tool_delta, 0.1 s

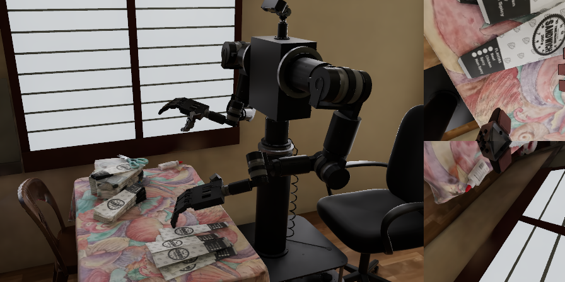R -179 718 2223, -87 38 -32, -35 0 94, 117, tips -37 84 167, 68 210 227, 65 238 202, 65 257 170. L -26 898 1595, -31 29 91, 58 -70 42, 117, tips -33 -92 163, 54 -218 211, 50 -244 186, 53 -261 152. Camera 957, 0 34 94, 100 0 0

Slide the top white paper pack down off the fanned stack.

Rt500500500i500500500m500500500r500500500 L495509510500500500499t500500500i500500500r500500500
